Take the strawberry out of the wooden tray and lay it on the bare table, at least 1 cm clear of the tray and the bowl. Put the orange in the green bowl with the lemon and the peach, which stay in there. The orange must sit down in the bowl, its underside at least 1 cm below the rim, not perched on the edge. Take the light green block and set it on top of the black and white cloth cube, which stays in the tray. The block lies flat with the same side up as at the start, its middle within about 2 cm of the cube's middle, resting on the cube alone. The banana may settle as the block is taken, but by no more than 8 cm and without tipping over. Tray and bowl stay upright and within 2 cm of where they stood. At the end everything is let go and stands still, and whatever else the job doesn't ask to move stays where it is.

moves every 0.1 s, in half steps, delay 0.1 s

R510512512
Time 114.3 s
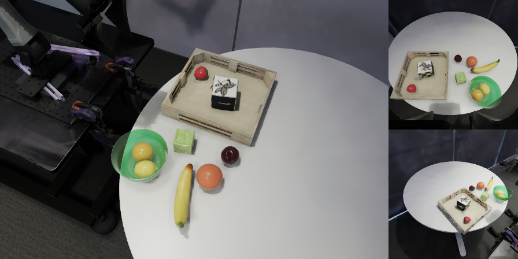C558 R459619381570565472463500407073

R523524525
R540556546505500509500
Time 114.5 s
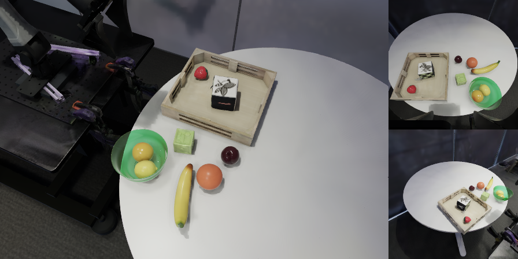C558 R461617382573562472464500407073

R548592561511504520500
R560630571521510537500
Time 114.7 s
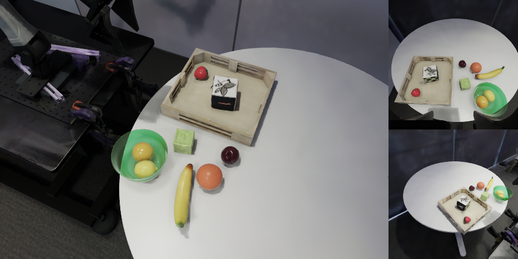C558 R468622389572565475467501406073

R566646578525514548500
R571638579525518548500
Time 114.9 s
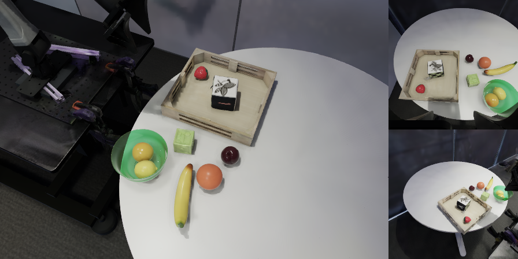C558 R471632395564574479467501406073

R580614578524520542500
R584602579523520538500
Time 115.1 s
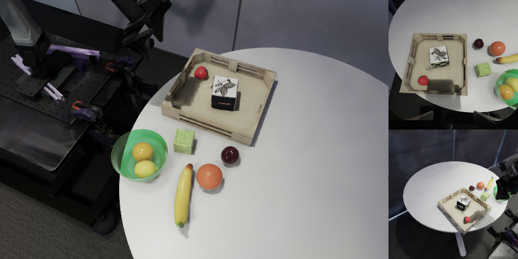C558 R478641402553583482465503406073

R584606579523520538500
R581612582523518538500
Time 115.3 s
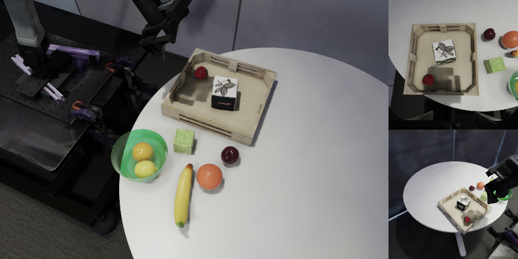C558 R487650410540590486461503408073

R579616586523516536500
R569610581520514527500
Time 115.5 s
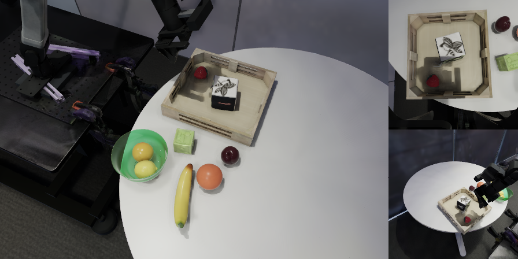C558 R493657414533594488458503409073

R560602575516512518500
R542584559510508514500
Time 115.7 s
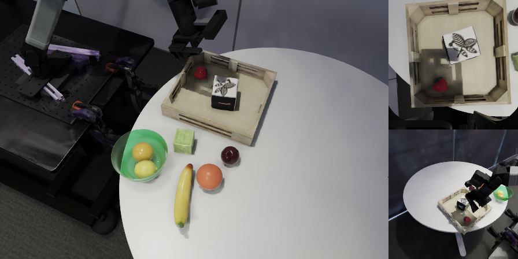C558 R499664420529595491456505410073

R530574545507506509500
R514564526505506509500
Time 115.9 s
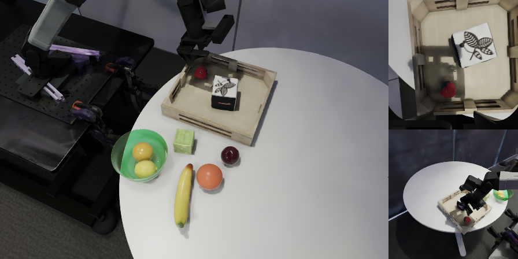C558 R502669424528596492456506411073

R506560515505506509500
R501550508503504507500
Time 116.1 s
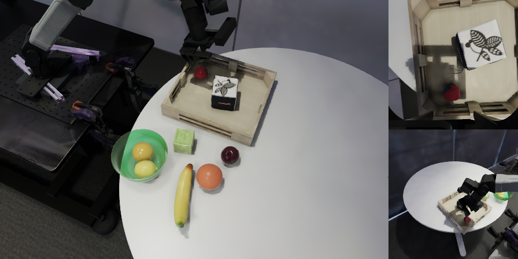C558 R504671425527596492455506411073

R497540508503502507500
R493534507503502508500
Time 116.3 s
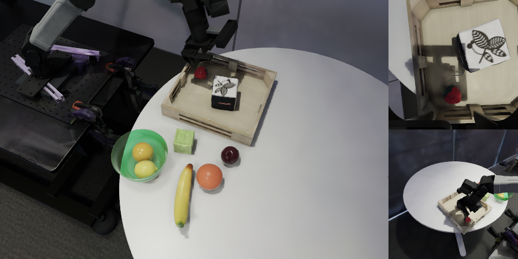C558 R505672425528596492455507411073

R489534506503502510500
R489534506503502508500
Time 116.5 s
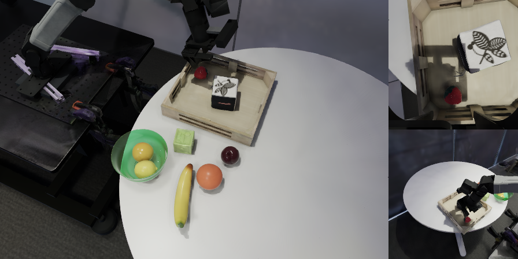C558 R505672425529595493455507411073

R487536506503502510500
R487532506503502510500
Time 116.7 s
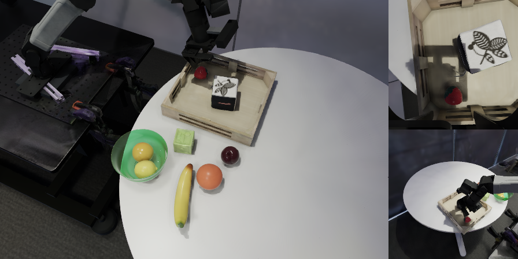C558 R505673425528596493454507411073

R489526505501502508500
R493512503
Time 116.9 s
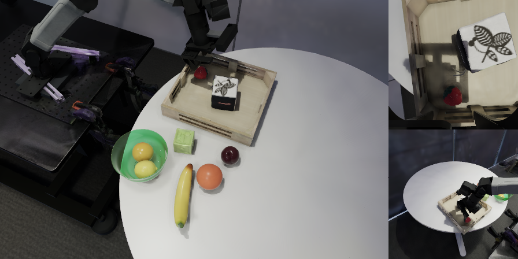C558 R503676425524597493453505412073

hold
R500496502
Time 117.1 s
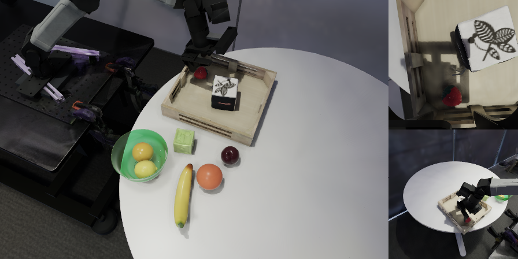C558 R503677425524597493453505412073

R500496502
R500496502
R500496500
R500496500
R500496498
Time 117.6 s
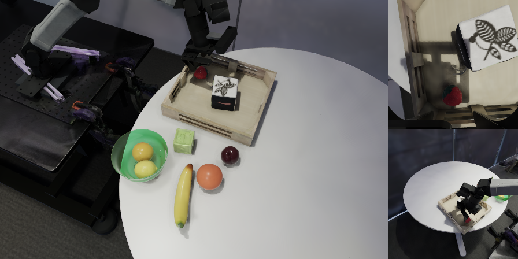C558 R503677426524597493453505412073

R500496498
R500496498
R500496498
R506514501500500498490
R512534504500500498490
R514556504
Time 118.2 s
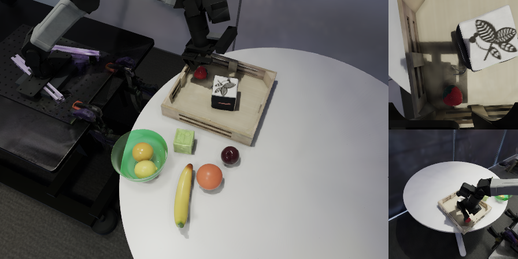C558 R505676426526596493453507412058

R506580503499500504505
R498586502499500508500
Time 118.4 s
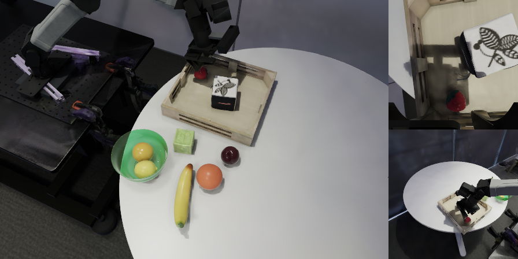C558 R508679426529595494454508412064

R488580500499500510500
R486556500501500510500
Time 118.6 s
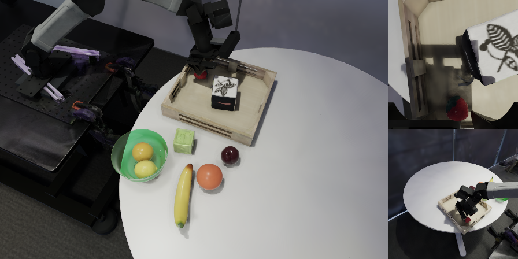C558 R508685426528596494454508412064

R488538500501500508500
R490528499499500506500
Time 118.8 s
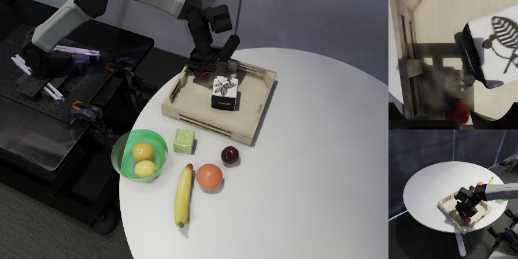C558 R507686426527596494453507412064

R490526499
R490524499
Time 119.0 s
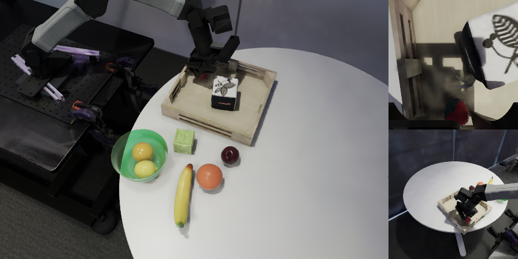C558 R507686426527596494453507412064

R490524499
R490524501
R492520501
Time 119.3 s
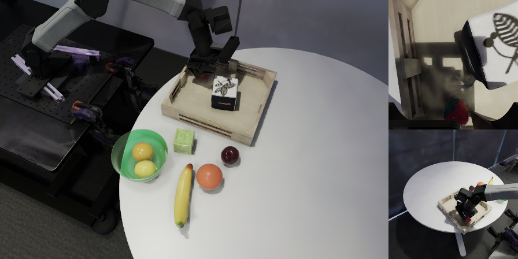C558 R507688426526596493453507412064

R494514499
R498504500
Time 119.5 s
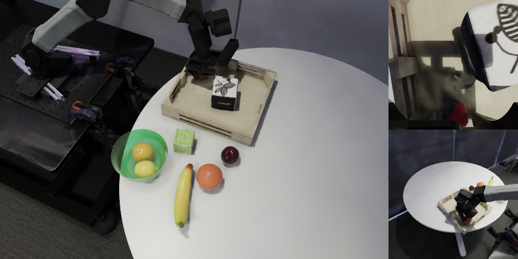C558 R506689426524597493453506412064

hold
hold
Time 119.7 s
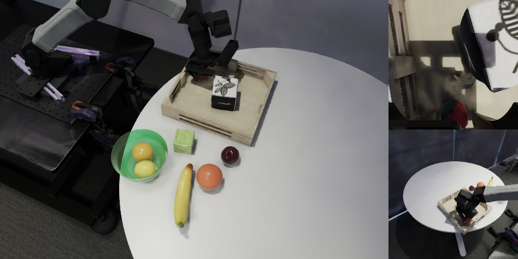C558 R506690426524597493453506412064

hold
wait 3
R500498500500500500460
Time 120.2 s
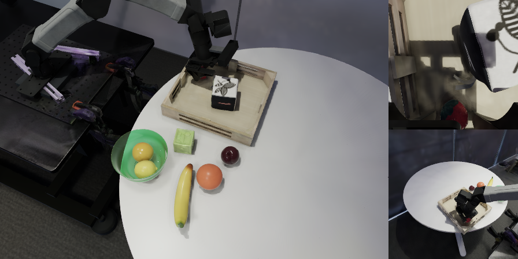C558 R506690426524597493453506412064

R502498500500500500460
R502496500500500500460
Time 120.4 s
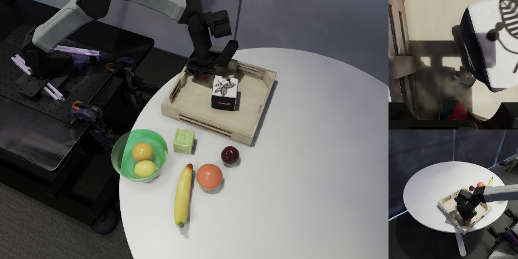C558 R506690426524597493453506412042

R502496500500500500460
R514440486501502490460
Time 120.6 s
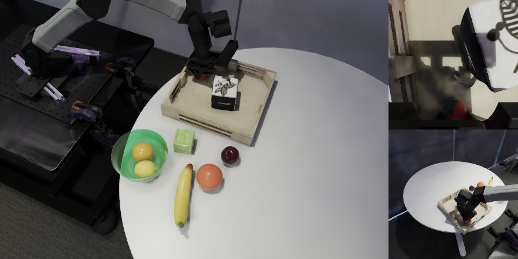C558 R506690426524597493453506412041

R526382471501502478460
R509366435501502480490
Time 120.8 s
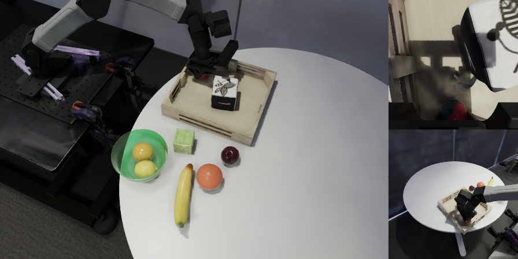C558 R505689426523597493453505412041

R496358400499502480490
R476370357496504483490
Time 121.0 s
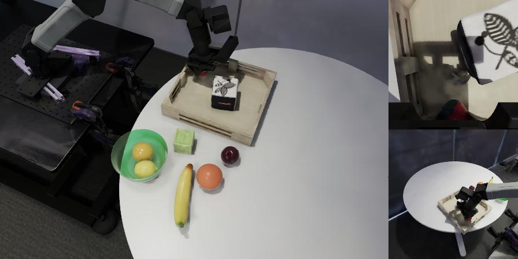C558 R506679421528596494452508413041

R461398337492502487490
R453420338490500488490
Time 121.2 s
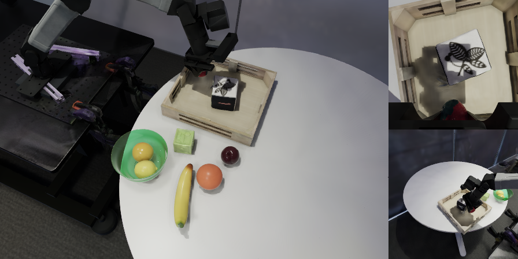C558 R503671407530595491449508415041

R454424346488498486490
R459420351486496484490
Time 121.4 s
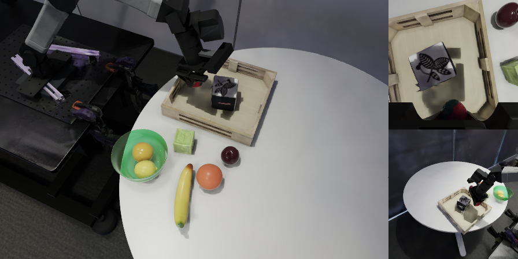C558 R498668391531594488446507416041

R461416349486496482490
R460416343485498480490
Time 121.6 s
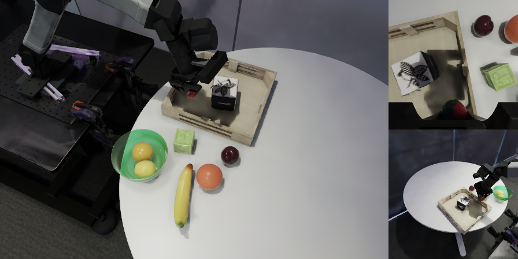C558 R495664379534593485445507417041

R458420340484500482490
R454442342486500486490
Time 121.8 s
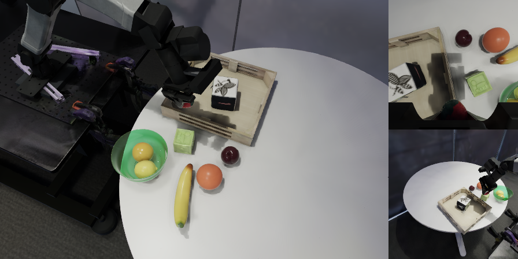C558 R492661368536591482443506418041

R456460342488498488490
R463474339488498488490
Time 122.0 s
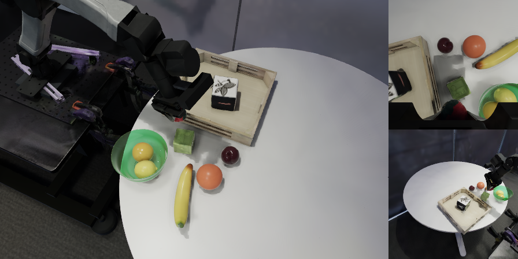C558 R487660356536591480441506420041

R469486334488498488490
R472500330488498488490
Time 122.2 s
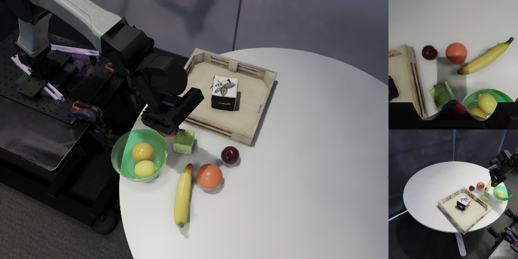C558 R484659342539589476439505421041

R467508334490498488490
R467522338490498486490
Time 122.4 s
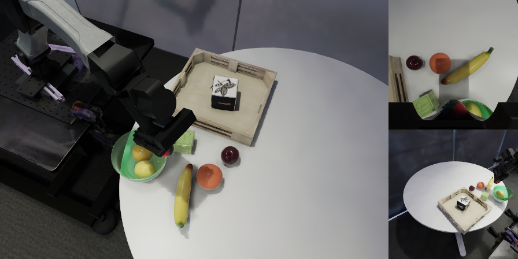C558 R480661329539588474437505423041

R470530340488498486490
R477560365488496488490
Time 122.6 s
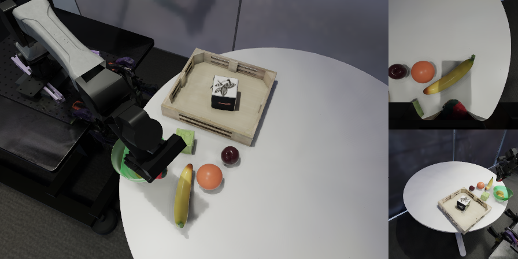C558 R477665315542586471435506424041

R482586388489494490490
R486596427495494495490
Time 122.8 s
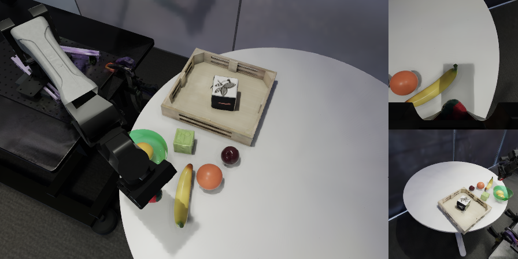C558 R475672305544584468434506425041

R493592452496492497490
R498566471496494497490
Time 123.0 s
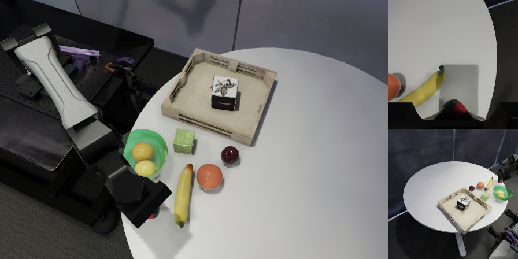C558 R474682301544584468434506425041

R501548482496494497490
R497536492
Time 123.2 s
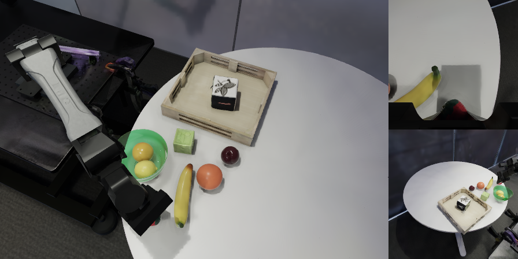C558 R475685299546582467435506424041

R492538497
R490534501
